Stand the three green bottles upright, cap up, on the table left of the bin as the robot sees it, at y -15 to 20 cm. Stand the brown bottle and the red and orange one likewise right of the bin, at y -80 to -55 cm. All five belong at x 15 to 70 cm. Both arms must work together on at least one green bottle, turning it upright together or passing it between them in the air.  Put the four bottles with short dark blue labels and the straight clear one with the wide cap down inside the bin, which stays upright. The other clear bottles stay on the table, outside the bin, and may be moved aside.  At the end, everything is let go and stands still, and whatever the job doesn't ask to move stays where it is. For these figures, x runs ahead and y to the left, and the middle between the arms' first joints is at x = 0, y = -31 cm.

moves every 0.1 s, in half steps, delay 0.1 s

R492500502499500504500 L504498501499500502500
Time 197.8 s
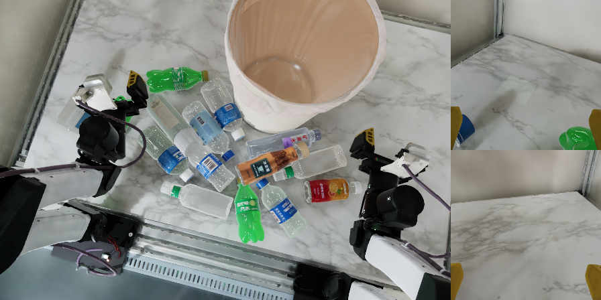C580 R595665285536518591592506462093 L433662325492516598598483511093

R486500502498498509500 L509498502497500505500
R470498504496498518500 L518494504492502510500
R456490506499496525500 L524488506490502517500
R440484508496496532500 L531476508490502523500
R438486507494498539500 L533474508485500529500
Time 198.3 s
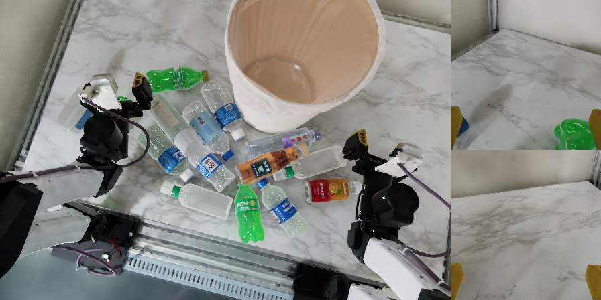C580 R589666285531524592593511466093 L437662325495520598599488508093

R435490505489502542500 L534482501479502537500
R438494500483504544500 L532484497474502542500
R440500493478506543500 L530490490470504550500
R442502487476506542500 L529490486467506554500
R441504481476508542490 L526490481466510557500
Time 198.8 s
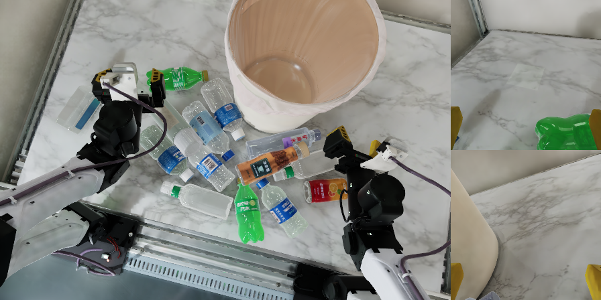C580 R574663286518536591590531470093 L447657326496529596600508501093

R440502479474508542490 L524490475466514559500
R439498475472510543488 L521488470467518561500
R441494472472512543493 L522486465467520561500
R441494466470514543500 L519484462467524561500
R442496462468516544500 L518480458467526561500
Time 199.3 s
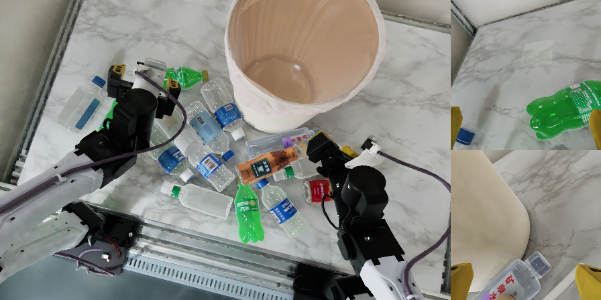C580 R559663283506553584580548464078 L456655322498546589592537483093

R443496457466518544500 L515482455467530563495
R442494455466520544500 L516482450467534563495
R439492452464522543500 L515486446464540568495
R436492449462522543500 L517490441461546571500
R433492444458524544500 L518500437458554576500
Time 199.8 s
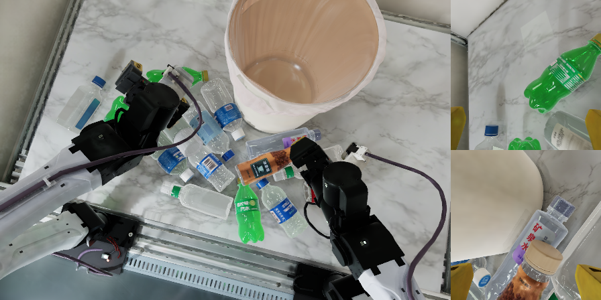C580 R545663276495569572564558449078 L464651315498560580569559457087

R429498438452526544500 L521512430455560578500
R433506437451526540500 L519520424452566581500
R440506440451528534500 L520520420450570582500
R459506449461524525500 L517522419448574582500
R473504460470520519500 L516524415448576582500
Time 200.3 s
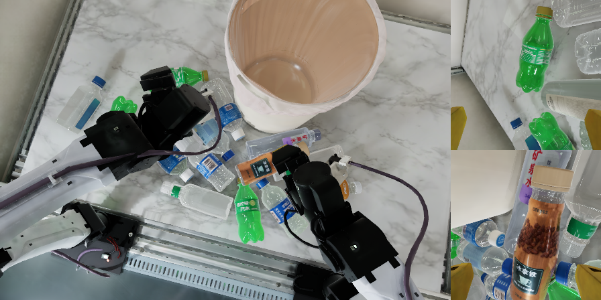C580 R531661267484582556543557429078 L472650304497576565519564426087

R488502472480514512500 L513530411448578582500
R495500483485510506500 L511532410446580583500
R497496490490506503500 L508532413447578581500
R496494493494502502500 L504530416448574576500
R496494493 L496526424454564568500
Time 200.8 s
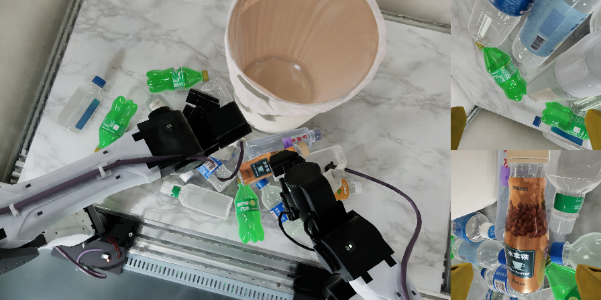C580 R529662263483585549534552422078 L481655291488588547457538418087

R497494495 L490520432460556558500
R497494495 L481512445467542548500
R497496497 L478506456473532538500
L475500469481520530500
L473498476486512525500
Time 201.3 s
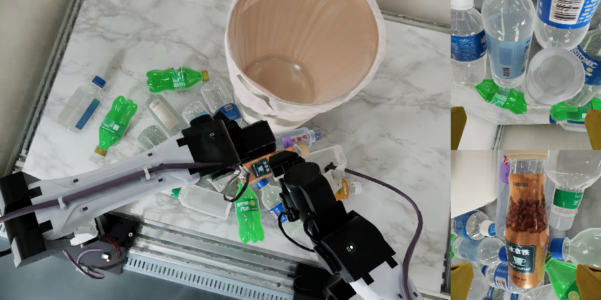C580 R529661263482586548533551421078 L484659282478590537428511431087

L472498481489508520500
L474498482490506517500
L475498484490504517500
L475498484490504517500
L477498485492502515500
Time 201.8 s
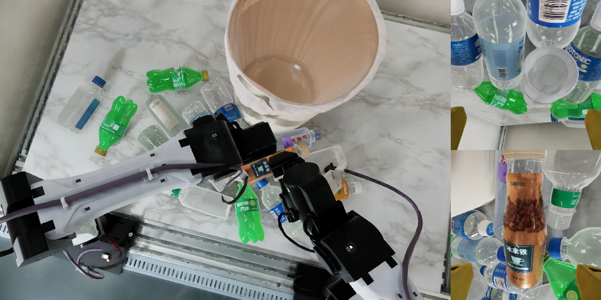C580 R529662262483586547534550420078 L483659281476590536426507433087

L480498487493502512500
L485498492496500509500
L491498496497500505500
L496500499
hold
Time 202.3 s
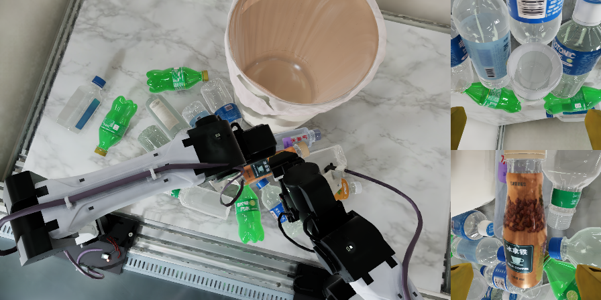C580 R529662262483586547534550420078 L481659280471590533425501434087

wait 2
L497508503
L491514505497500497500
L480538510497502495500
L473558516496502493500
L476564527499500488500
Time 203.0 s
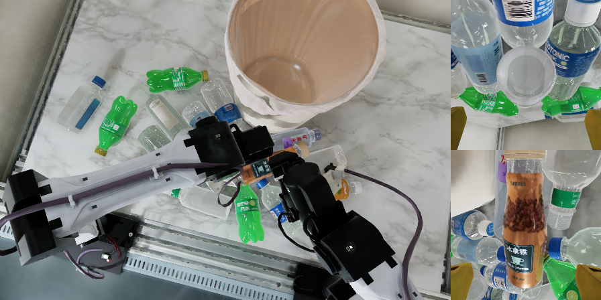C580 R529662262483586547534550420078 L478663279468590531424495435087

L492556533504500482500
L505546534507502479500
L508540531509502481500
L510528528509500481500
L509520525510500483500
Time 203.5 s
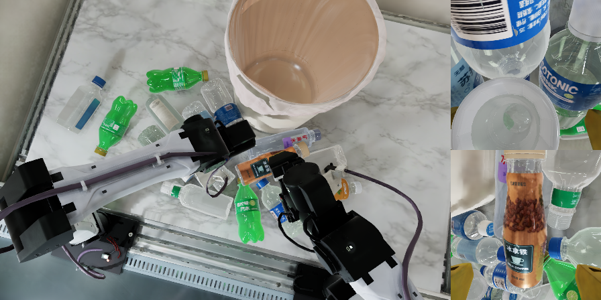C580 R529662262483586547534550420078 L473675282467590528424493436087

L510510520508500483493
L510510520508498485493
L512510520508496485489
L512510520508496485492
L513510517508496485489
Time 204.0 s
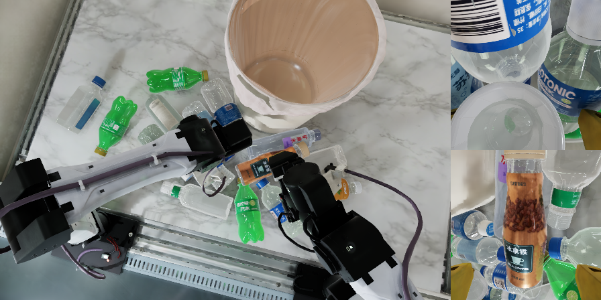C580 R529662262483586547534550420078 L472676282468590529423493437075

L513510517508494485492
L513508517508494485479
L512508515508494485482
L512506515507494486490
L510504514507494488491
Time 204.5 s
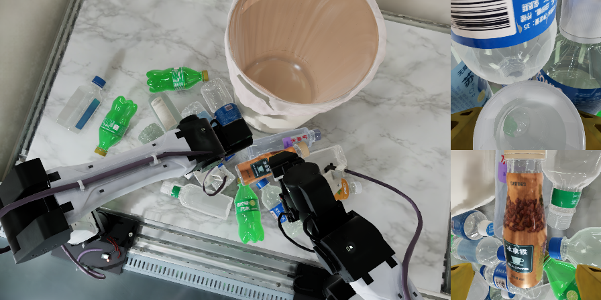C580 R529662262483586547534550420078 L473676283470591529422495437059

L509490512507496488491
L511478509507496488490
L514446507507496488490
L516416504509496487490
R497502505495500497500 L519392507514498484490
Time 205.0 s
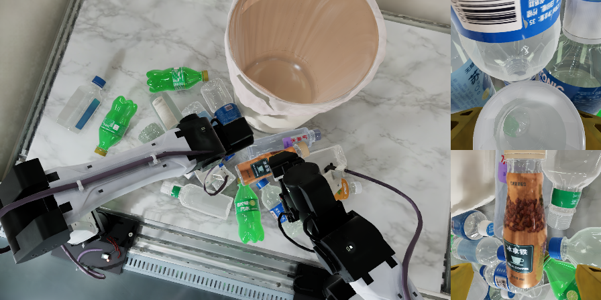C580 R529662262482586547534550420078 L474674283471591529422496437058

R494506510489500497500 L512386507520498482490
R486524518479500491500 L503404503521498484490
R482542519468500488500 L499422504520498488490
R486570518468500488500 L494446508517498493490
R494586516475500490500 L492462510515496496490
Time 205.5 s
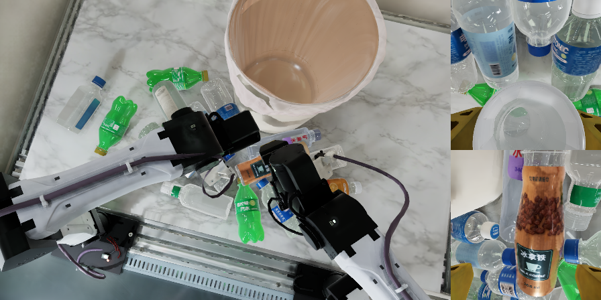C580 R524664269485590541535544417078 L478660284479592534422505438058

R502582508484502494500 L493468512515496494490
R501570512493502498500 L495470512515496494490
R504558507 L495470514515496494490
R509554502 L495470514515496494490
R512540497496502499495 L497472511512496492490
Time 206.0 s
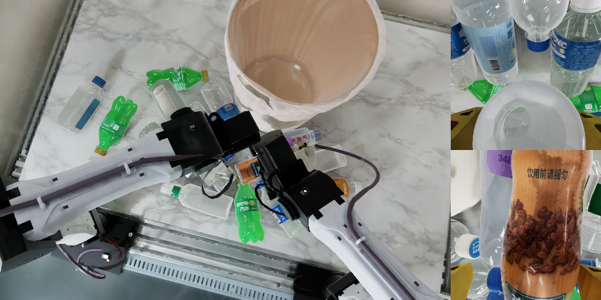C580 R521676272487593535537537415078 L478658284478591535422506437058

R514532492494502500495 L500480508509498494490
R516526490493502498493 L501490504505500497490
R517526487493502496495
R519526485493502496493
R519524485493502496495
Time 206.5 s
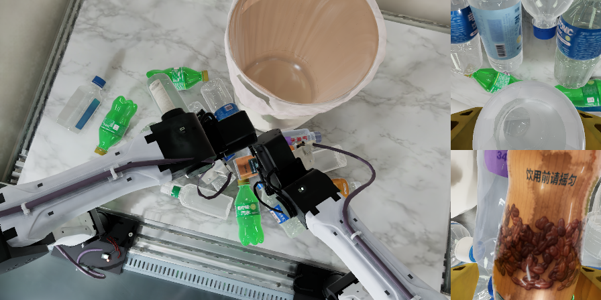C580 R521677273486592536536538415068 L477655285480590540423511437058

R517520485493502496480
R511512489495500497483
R506504492495500497491
R504500493498500499494
R504488493498500499494
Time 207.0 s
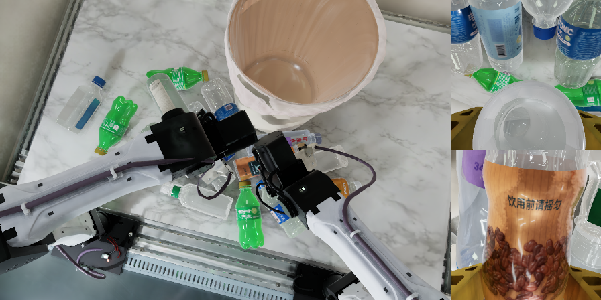C580 R523679272487593534536536414054 L477655285480590540423511437058

R506478490498500499494
R507454488498500499504
R504452491
R501452496
R500458500
R499464502
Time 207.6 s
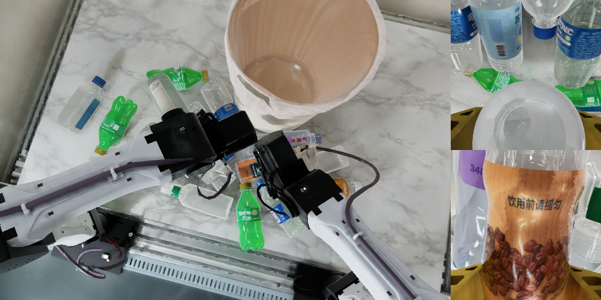C580 R524678270489594531537533413054 L477655285480590540423511437058

R497464503505500503500
R495462505505500503500
R495466505505500503500
R499480502
R499494498
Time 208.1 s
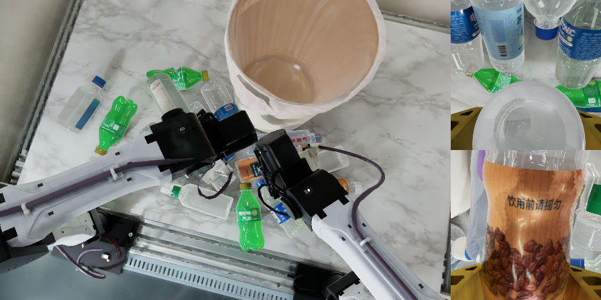C580 R523674271488594533536535413054 L478655285481590540423512437058

hold
hold
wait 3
R505492503504496501500 L504490501503500497490
R510482506506494500500 L507478502505500497490
R526462505514484496500 L519446507516502490490
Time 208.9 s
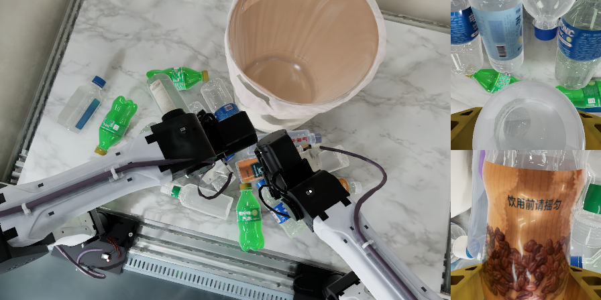C580 R524673270488594532537534413054 L478655285481590540423511437058

R541444507521474492500 L526414514524502483490
R573432511527466476500 L534376520536502474490
R599430513529460461500 L533352522542500470490
R630440521526468443500 L527348524544498470490
R651446530523476432500 L523352525544496470490
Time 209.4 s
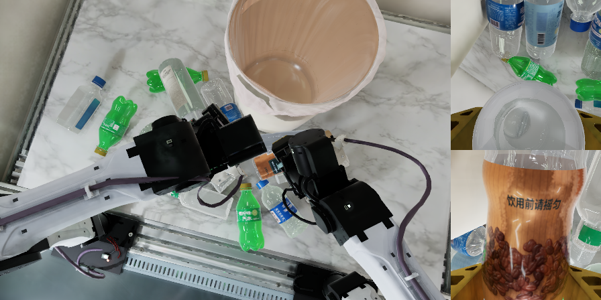C580 R535661273490589545550544425054 L486639286496585553423532444058

R663456543518484421500 L523360525543494468490
R667460552514488415500 L526362526543494466490
R669470560511496412500 L535360530541494462490
R672476570511502412500 L542356532538494457490
R672484584512510414500 L557362536534496451490
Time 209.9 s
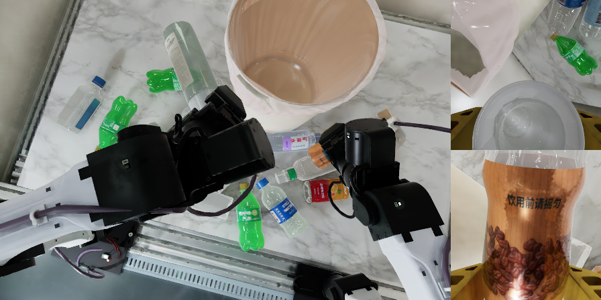C580 R565654280523582552569524432054 L493617289512571570432557454058

R670488593515514417500 L571376539530498450490
R668494591518520421500 L588402542520502451490
R662496587519526424500 L601424545512506451490
R658500578521530430500 L608442546505508451490
R652500573524532436500 L605452544499510451490
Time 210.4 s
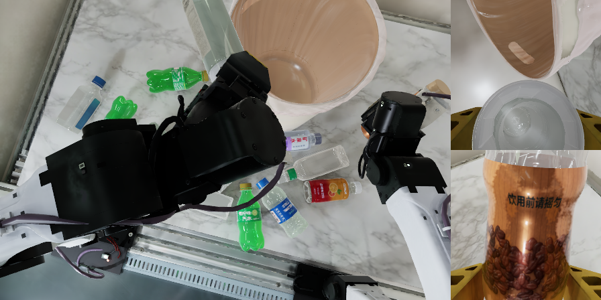C580 R596655295560561552567497426054 L505598293531556577449578463058

R646500564529532440500 L597456544495510450490
R639500556535534445500 L593458543490510449490
R622506546536530451500 L586464541485508446490
R607508537538526457500 L584468542482504443490
R580510526534520466500 L577476541479500444490
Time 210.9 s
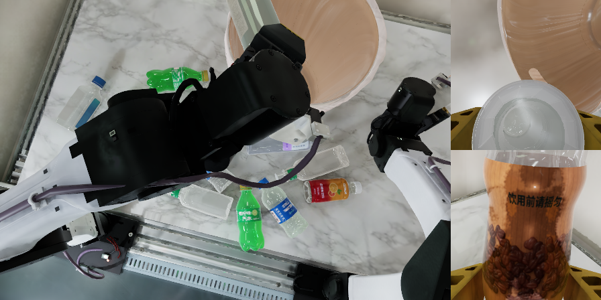C580 R622662307582535545552488415054 L518595299545553572465585460058

R559512519531516471500 L573476540476498442490
R534512511527512478500 L569478541474494443490
R521518507522510484500 L565478542472492441490
R515516500518508489500 L561480543470492444490
R512516497514508492500 L560484544470492444490
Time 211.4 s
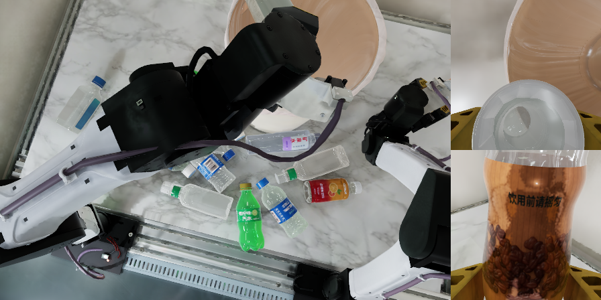C580 R630670310588521543546490412054 L526597304554553565485582445058

R511510495512506492500 L556488545469492446490
R511508493509506494500 L556490545469492448490
R508506492507506494500 L556494547470492452490
R509508489505506497500 L554496547470492452490
R509510489505506497500 L552498548471490454490
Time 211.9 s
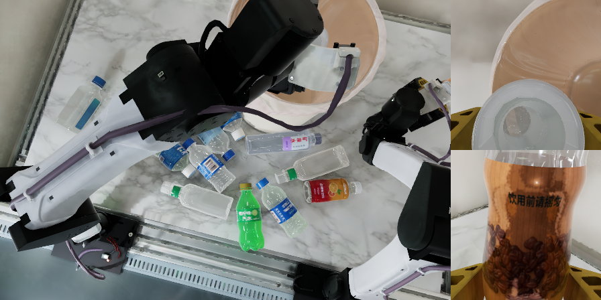C580 R630670311588518544546493411054 L532601310560555559504571429058

R509510489503506497500 L548500549470490456490
R508510490503506497500 L548504549471490460490
R504506491 L546510548471490462490
R500502494 L541516545472490466490
R499502496 L539520543473488470490
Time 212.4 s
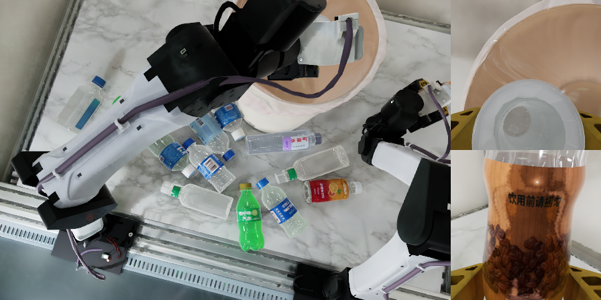C580 R631671310589515542543494410054 L536608315562558552519554418058

R499506496 L537524544474488474490
R498508499 L536530542475488478490
R498508499 L529536540476488482490
R498506501 L524544537475488486490
L520550534477486490490
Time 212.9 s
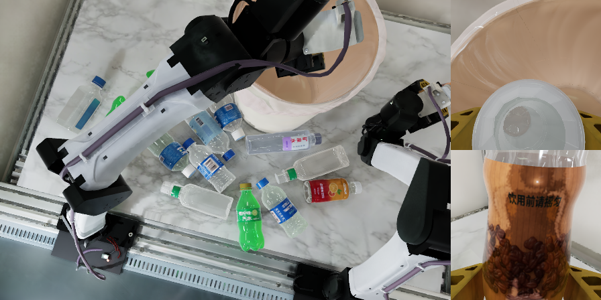C580 R631671310590515542543495410054 L539616320562562548529539413058

L518554535475486492490
L513560532476486494490
L511564532476486496490
L508568531477486500490
L508572529478486502490
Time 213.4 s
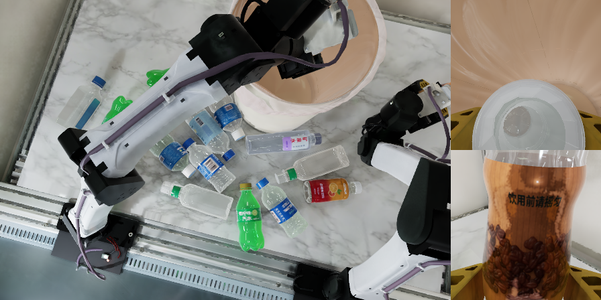C580 R631671310590515542543495410053 L540627323557569545536528411058

L509572527478486502490
L505570526480486501490
L505566528482486501490
L505568528484488502490
L507568527486490504490
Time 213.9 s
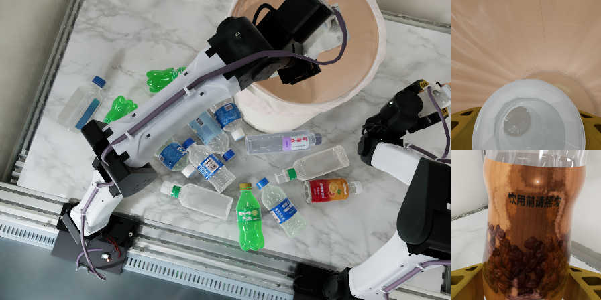C580 R631671310590515542543495410053 L541640324550577540540520411058

L509568525488494503490
L509556525492494502490
L509546525494496500490
L506534523495496497490
L506526523497496497490
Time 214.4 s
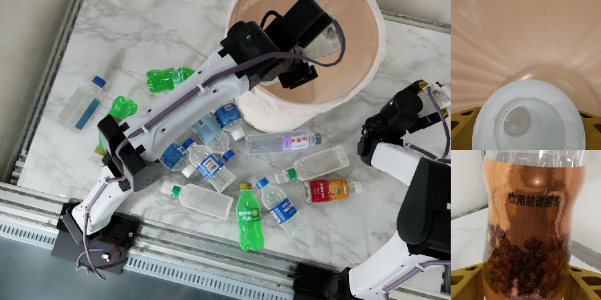C580 R631671310590515542543494410053 L541649325546581537541518410058

L506520521497496497490
L506520521497496497490
L506520523497496497490
L506520521497496497490
L503516520497496497490
L503506512
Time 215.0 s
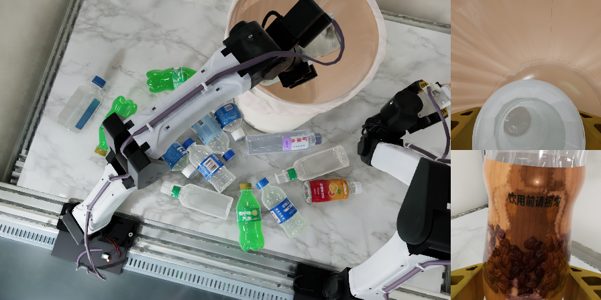C580 R631671310590515542543494410053 L541652327545581537542517411058

L504502507
L507504502
L506504500
L506504500
L504504499
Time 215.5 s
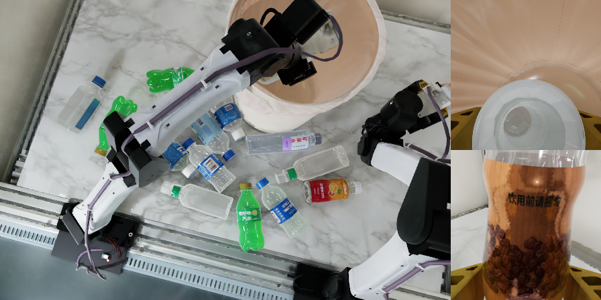C580 R631671310590515542543494410053 L541652328545581537543516411058

L504504499
L504504499
L502504499
L501504498
L501504498
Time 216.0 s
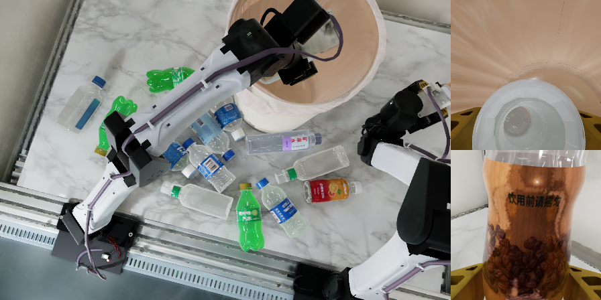C580 R631671310590515542543494410053 L542651328546581537543516411058

L499504498
L499504498
L499504498
L499504498
L499504498
L499504498
L499504498
R500504500 L499504498498500501521
R500508500 L499504498500500500521
R500510500 L499502498500500500515
R500508500 L498492501
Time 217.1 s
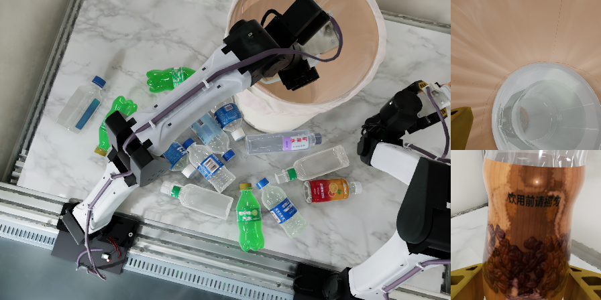C580 R631672310590516542543494410053 L542654328546582535543515411077

R500510500 L501466502505500495500
R500510500 L501454502507500494500
R500510500500500500532 L496424499511500489500
R500508500498500501532 L491394496515500486500
R500506500498500501519 L475354492518502481500
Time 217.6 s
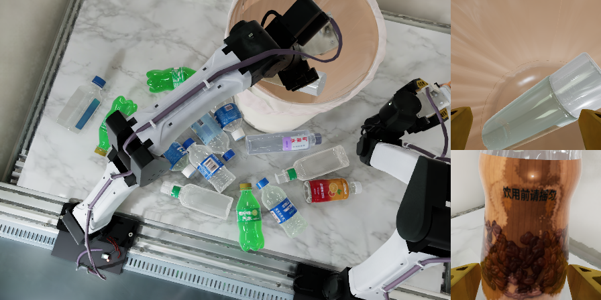C580 R631673310590515542543494410075 L542654328546581536543515411077

L462304491524506475500
R491490496 L439264488527508468500
R481484493 L420248486528508466500
R459468478 L399272486521506470500
R437450465 L391312480512506476500
